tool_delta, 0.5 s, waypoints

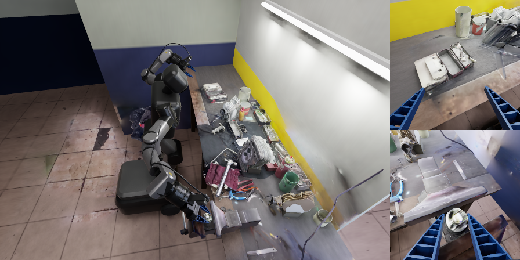R 55 903 357, 71 67 -23, -24 -7 -97, 39. L -18 837 1594, 81 55 -19, -24 2 -97, 101. Camera 1060, 0 70 72, 100 0 0

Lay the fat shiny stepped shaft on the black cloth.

R511497487500500500461
